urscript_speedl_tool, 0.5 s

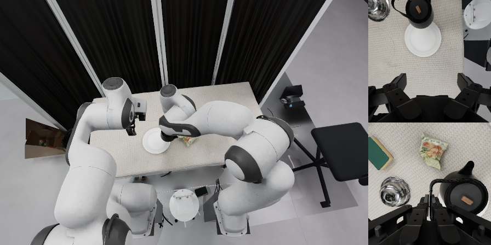R -42 969 545, 4 99 12, -48 13 -87, 4. L -225 842 442, 2 100 3, 4 3 -100, 85. Camera 1157, 2 88 48, 100 -2 0

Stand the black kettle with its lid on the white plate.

speedl(in_tool([-0.067, 0.063, 0.036, 0.00, 0.00, 0.00]), a=5) # right
rq_move(255) # right
speedl(in_tool([0.000, 0.000, 0.000, 0.00, 0.00, 0.00]), a=5) # left
rq_move(0) # left
